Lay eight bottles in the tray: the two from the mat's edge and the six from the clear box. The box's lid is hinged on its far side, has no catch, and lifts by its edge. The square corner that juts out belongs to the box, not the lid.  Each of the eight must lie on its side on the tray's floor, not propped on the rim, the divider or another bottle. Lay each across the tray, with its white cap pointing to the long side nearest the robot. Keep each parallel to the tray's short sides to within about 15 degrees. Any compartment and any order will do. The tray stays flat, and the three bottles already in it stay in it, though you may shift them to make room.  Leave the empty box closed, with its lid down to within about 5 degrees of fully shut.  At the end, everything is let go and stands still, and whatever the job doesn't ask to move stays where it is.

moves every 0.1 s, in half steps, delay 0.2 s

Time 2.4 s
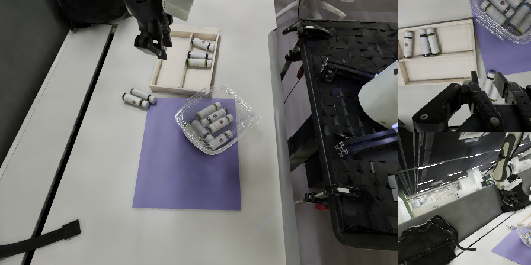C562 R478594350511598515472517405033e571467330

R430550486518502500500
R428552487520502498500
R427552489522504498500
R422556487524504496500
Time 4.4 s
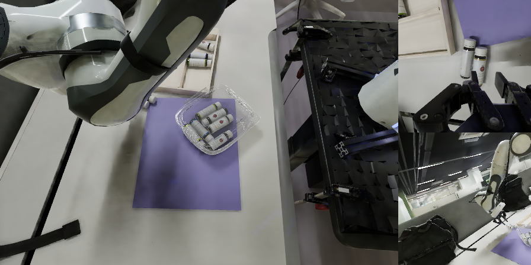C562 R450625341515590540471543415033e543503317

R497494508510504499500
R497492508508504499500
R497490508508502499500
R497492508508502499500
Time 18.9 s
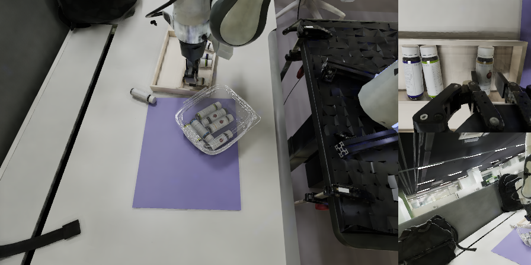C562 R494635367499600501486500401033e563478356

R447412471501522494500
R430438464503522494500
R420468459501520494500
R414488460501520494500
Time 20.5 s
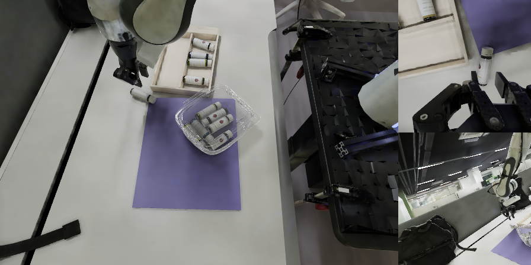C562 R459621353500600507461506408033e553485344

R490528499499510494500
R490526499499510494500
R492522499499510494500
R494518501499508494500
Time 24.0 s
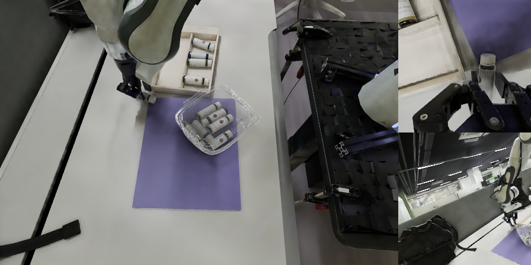C562 R458635352503600500455502411033e547495348

R482522502499494508500
R480518502501496508500
R482512502501496506500
R482510504501496506500
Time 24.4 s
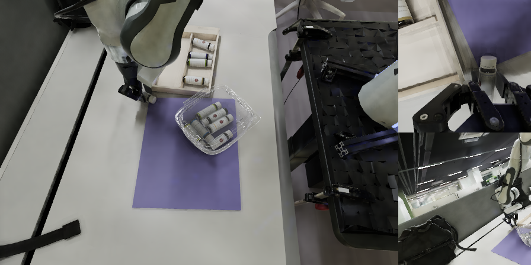C562 R458637352503600500455501411033e547496348

R482508504501496506500
R484510503501496506500
R486510503500496504500
R490508503
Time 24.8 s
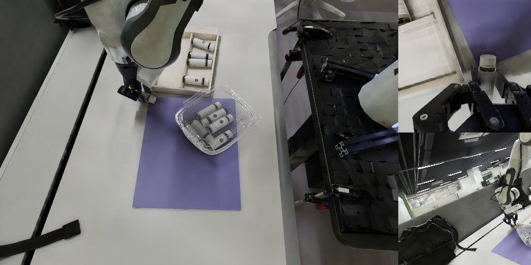C562 R457638352502600500455501411033e546497348

R494504503
hold
hold
hold
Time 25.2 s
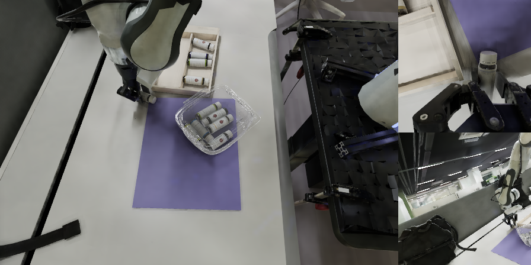C562 R456639352501600500457500410033e546498348

hold
hold
hold
hold
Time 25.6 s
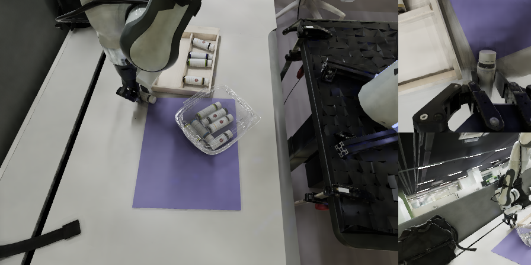C562 R456639352500600500457500410033e546498347

R502498500500500500468
R502498500500500500468
R502498500500500500472
R502498500500500500477
R502498500500500500477
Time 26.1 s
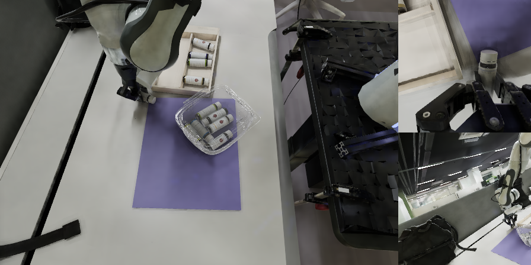C562 R456639352500600500457500410024e546498347

R502498500500500500477
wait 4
R506474499
R510450499
R521414506503494506490
R533384513505488512490
R561400529505484516490
R584426540507482515490
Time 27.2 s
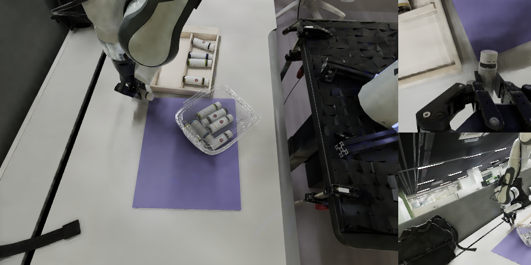C562 R455631353497600501459500409024e549493347

R605458551507480515490
R588480538505486510490
R586488538507484509490
R582490541507484511490
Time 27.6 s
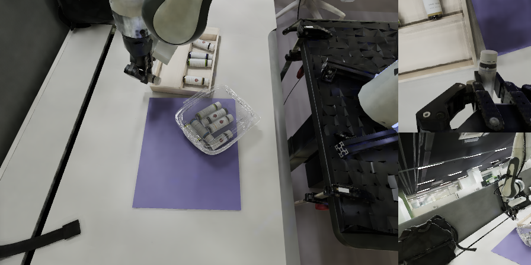C562 R465623359489599503465499406024e557482348

R585488546507482515490
R570488536505484512490
R574486537505484512490
R570484536505484512490
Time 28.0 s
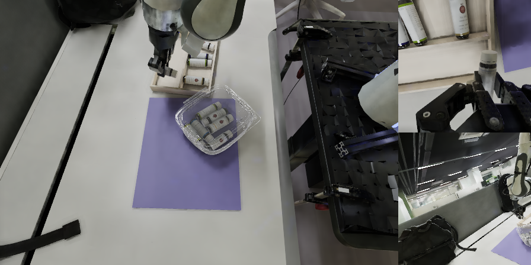C562 R475623366483598504471499404024e562477350

R567484534505484512490
R563486530505484512490
R544486518503488508490
R533490511503488508490
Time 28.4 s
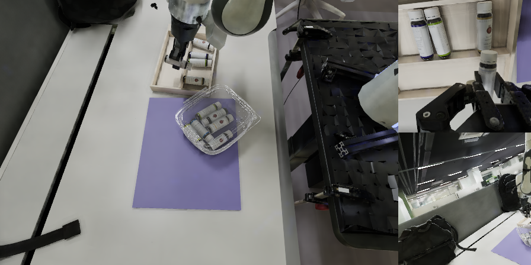C562 R485623372477597505476500403024e567474353

R525494506503488508490
R520496504503488508490
R520498504503488508490
R517500506503490506490
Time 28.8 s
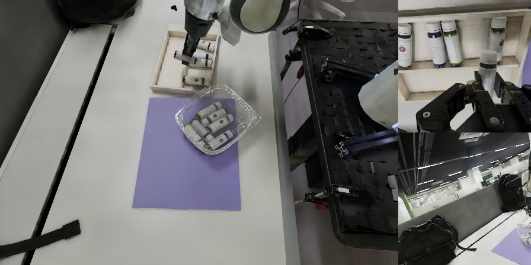C562 R490623374474596505479500402024e569473355

R515500509503490506490
R513500509501490506490
R513500509501490506490
R509500505500492504490
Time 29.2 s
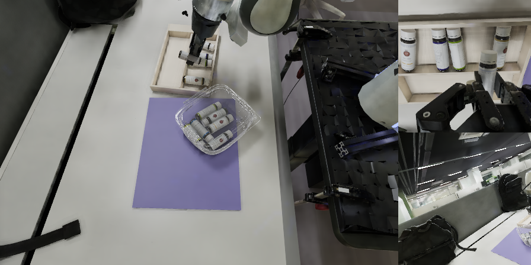C562 R493624376472596505482500402024e570473357

R502500500500494504490
R495498492500494502490
R493498493500494502490
R493498493500494502490
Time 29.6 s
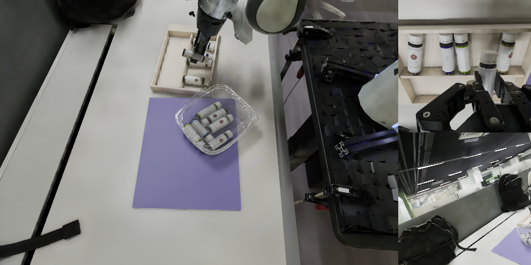C562 R495624377471595505483500402024e571473358

R493498493500494502490
R493498495
R496500496
hold
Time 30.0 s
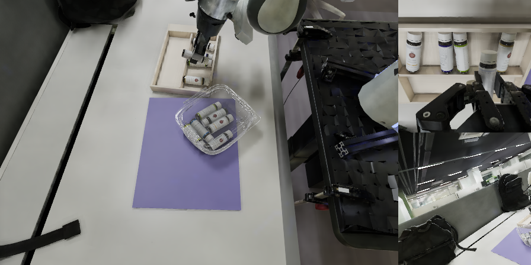C562 R494624376470595505485501401024e571473358

hold
hold
hold
hold
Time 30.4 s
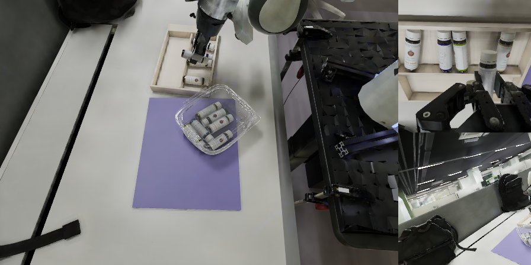C562 R494623376470595505486501401024e571473358

hold
R502494500501500516490
R508486499503500532490
R514508499503500528490
R522536500503498516490
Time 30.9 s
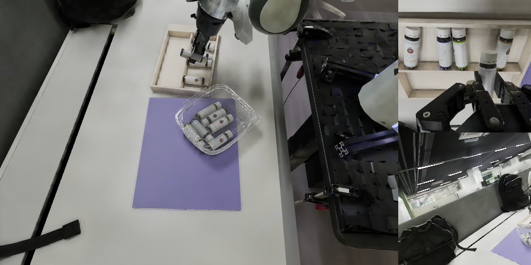C562 R492622376463593505486500401024e570473359

R514552501504496504490
R504556502504496500490
R501546506506496499490
R497534510506496499490
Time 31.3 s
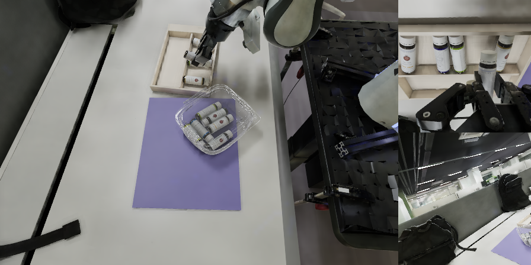C562 R496627375457590504485497401024e567477361

R503522514508496499490
R511514513508498499490
R517508514508498495490
R521506512507498491490
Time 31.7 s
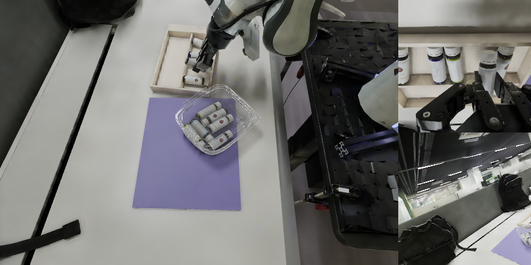C562 R496630374456590504485497401024e564480362

R519506510504498482490
R517508508503496472490
R511510511502496462490
R505508510500498458490
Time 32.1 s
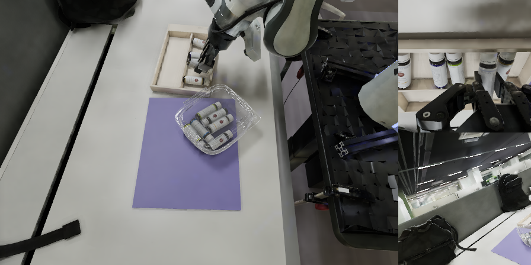C562 R498632375460592503485497401024e564480362

R507504509501500466490
R505504510500502474490
R505508508500502478490
R505512506498502478490
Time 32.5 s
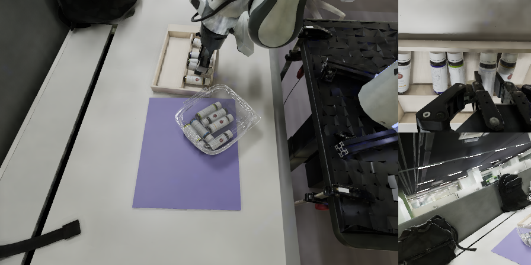C562 R497634375475597503487500401024e565479361

R501512506498502478490
R500510504499504484490
R500508504499504488490
R502508502499504492490
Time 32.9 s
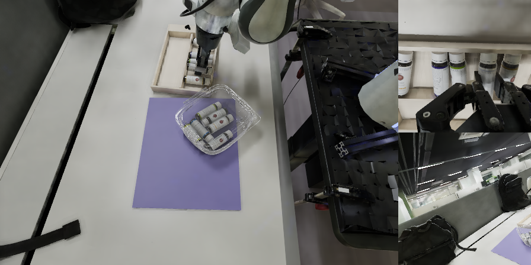C562 R497635376483598502488500401024e565479361

R504508500497504492490
R504506500497504492490
R502504500499504494490
hold
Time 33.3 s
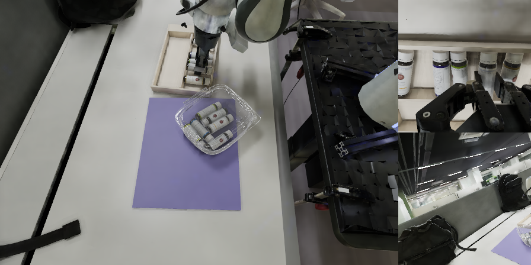C562 R498636376484599502487500401024e565479361

hold
hold
hold
hold
